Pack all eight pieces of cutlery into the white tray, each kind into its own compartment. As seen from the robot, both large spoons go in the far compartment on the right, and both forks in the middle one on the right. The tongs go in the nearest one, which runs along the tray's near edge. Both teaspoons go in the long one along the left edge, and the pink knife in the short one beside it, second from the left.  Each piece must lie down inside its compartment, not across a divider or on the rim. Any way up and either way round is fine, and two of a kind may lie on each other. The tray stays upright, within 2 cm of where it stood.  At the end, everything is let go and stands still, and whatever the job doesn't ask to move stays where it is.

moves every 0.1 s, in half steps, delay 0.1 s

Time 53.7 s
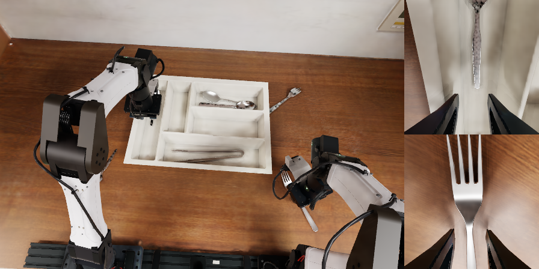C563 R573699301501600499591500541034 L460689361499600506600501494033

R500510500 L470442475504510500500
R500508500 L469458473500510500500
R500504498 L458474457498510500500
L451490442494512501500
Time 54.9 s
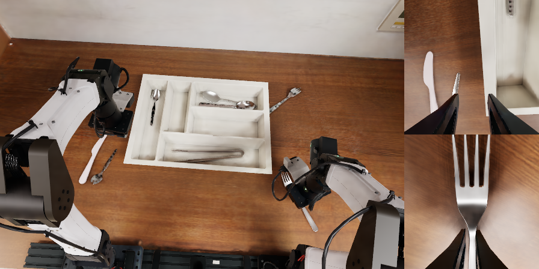C563 R573700301499600499591501542010 L443679339499600503598502481033

R506498497500500496493 L464512455498514498500
R506498499500500496493 L468514459496514498500
R504498500500500498493 L471516462496512498500
R504498500 L473516466496512496500
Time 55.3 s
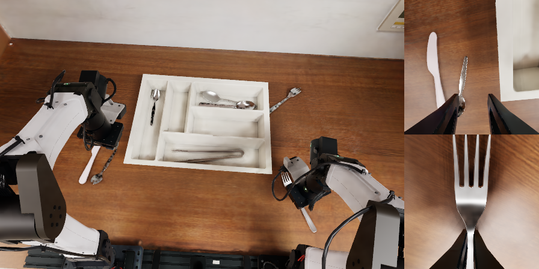C563 R573700301499600499591501542008 L437680331499600502597502477033

R504498498 L473516466498510496500
R504488500 L477516472498510496500
R504478500 L480516474498510498500
R504456504 L484514479498508498500
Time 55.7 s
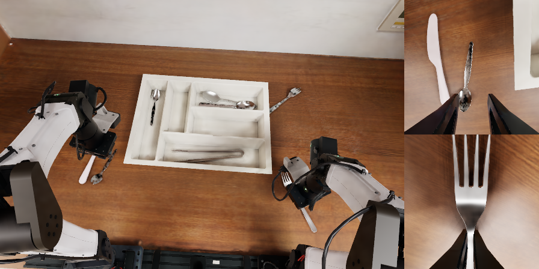C563 R573700300499600498591502542008 L433683326499600501596501473033

R505442514506500497493 L486512481498508496500
R507434530512500497493 L489510487498506496500
R505450534514500497493 L493508493
R505456530512500499493 L495506494
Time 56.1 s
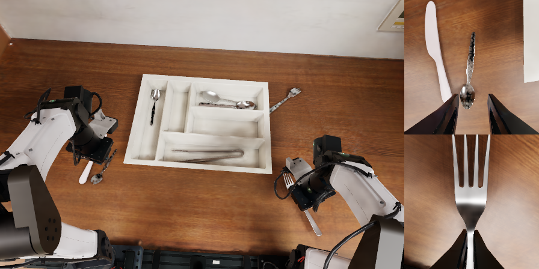C563 R573694298500600495591502542008 L431684323499600500596501471033

R502458524508500499493 L495506494
R502456526510500499493 L495506494
R502458528512500499493 L495506494
R502460526510500499493 L498506496
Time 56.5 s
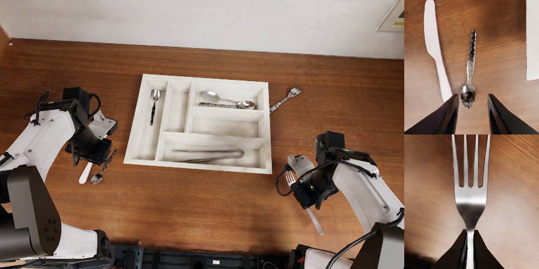C563 R573691298500600495591502542008 L430685322499600500595501470033

R502460524510500499493 L498504496
R502460524510500499493 L498504496
R502462524512500499493 L496504496
R502468526512500499493 L498504496
